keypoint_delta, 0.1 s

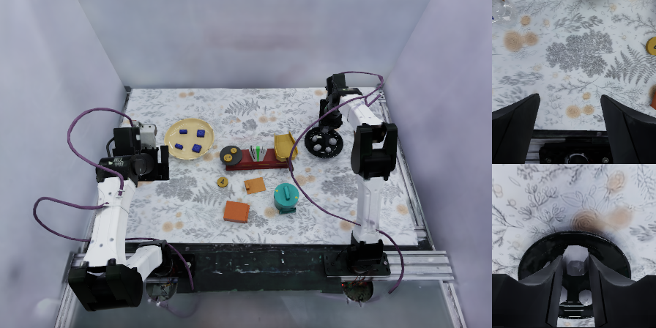R 298 919 693, 3 91 41, 99 1 -10, 27. L -295 775 416, 0 82 57, 100 0 0, 68. Camera 968, -2 87 50, 100 2 0

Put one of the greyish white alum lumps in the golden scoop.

R486454483522500496469499503 L500500500504500500496500500
